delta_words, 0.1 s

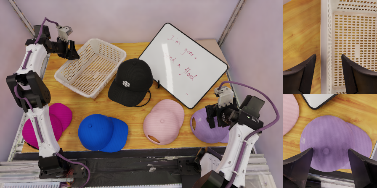R 332 724 285, -12 77 62, 96 -9 28, 73. L -386 730 663, 46 66 59, 85 -13 -51, 51. Camera 847, -1 87 49, 100 1 0

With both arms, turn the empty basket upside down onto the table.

R left 7 up 41 away 3 tipnear 1 ccw 1 tipleft 1 open 7 L left 3 down 22 away 5 tipaway 1 tipleft 1 close 1
